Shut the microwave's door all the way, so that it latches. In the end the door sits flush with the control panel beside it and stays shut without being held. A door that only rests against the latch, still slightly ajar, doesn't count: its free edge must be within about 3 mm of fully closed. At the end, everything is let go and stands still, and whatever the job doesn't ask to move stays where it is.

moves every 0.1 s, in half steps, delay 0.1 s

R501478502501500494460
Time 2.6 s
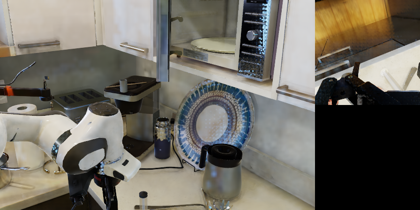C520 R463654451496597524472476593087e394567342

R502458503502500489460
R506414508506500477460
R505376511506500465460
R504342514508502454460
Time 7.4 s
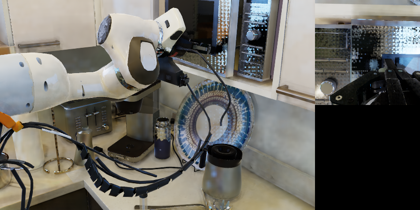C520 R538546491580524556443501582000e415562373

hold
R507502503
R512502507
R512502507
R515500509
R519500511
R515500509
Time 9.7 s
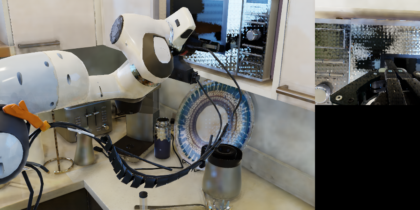C520 R545546495580523555443503582000e424563376

R517504511503500505500
R514506510502502506500
R518504512504500507500
R500500500500500500500
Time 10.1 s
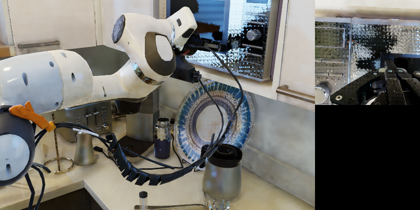C520 R546546496581523554444504583000e426563376

hold
hold
hold
R487500492
R475500483
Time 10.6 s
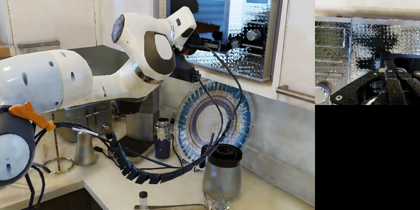C520 R546545496581523554444504583000e426563376

R451502465500500500540
R428508449498502501540
R411510434498506501540
R403510422500508500540
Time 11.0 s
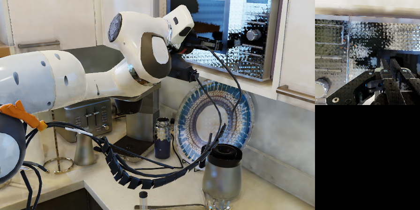C520 R543544495579523556441504581010e423562375

R415510422500508500540
R430514426500506500540
R450516439501506502540
R465518451502504503540
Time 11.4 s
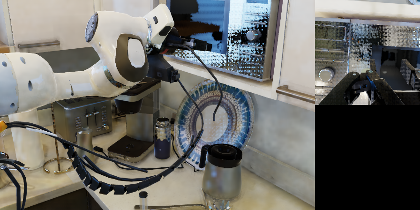C520 R531543488580522555443505582048e408563371

R479518464502504503534
R486516471502502503526
R489514476502502503517
R490512478502500503509
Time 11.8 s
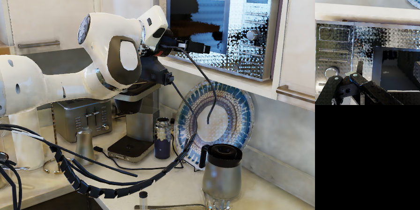C520 R529544486581522554444505582082e404563370

R490510481
R490510481
R489508483
R491506487
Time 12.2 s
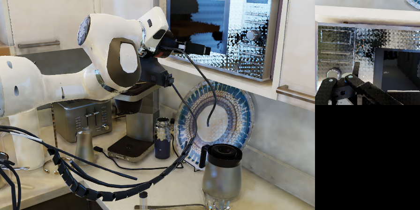C520 R529545484581523554443504582087e403563369

R493504493
R498502497
hold
R502500503
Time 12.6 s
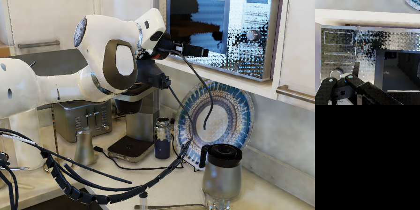C520 R527546482581523554444504583087e401564368

R503498505
R503498505
R503498505
R503498505
R503498505
R503498505
R503498505
R503498505
R503498505
R502496503
R501496504
R499496503
hold
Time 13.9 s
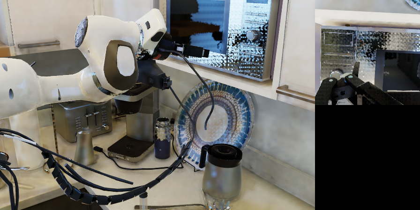C520 R528546483581523554444504582087e402564368

hold
hold
hold
hold
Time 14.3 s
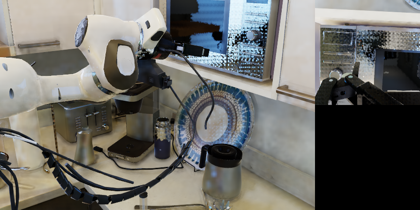C520 R528545483581523554443504582087e402564368

hold
hold
hold
hold
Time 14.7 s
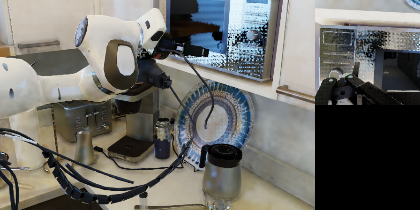C520 R527545483581523554443504582087e402564368

hold
hold
hold
hold
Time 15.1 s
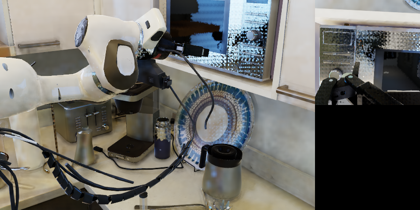C520 R527545483581523554443504582087e402564368

done
